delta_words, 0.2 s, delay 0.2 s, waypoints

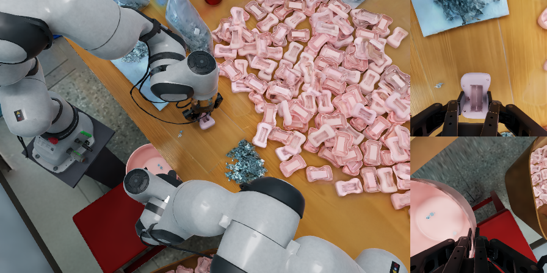R -179 1211 145, 1 100 0, 9 0 -100, 8. L -7 1060 404, 1 100 -1, 87 0 50, 42. Camera 1125, 0 96 30, 100 0 0

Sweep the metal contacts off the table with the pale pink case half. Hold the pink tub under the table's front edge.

R right 1 tipaway 0 close 8 L right 38 down 14 away 31 tipaway 0 close 40
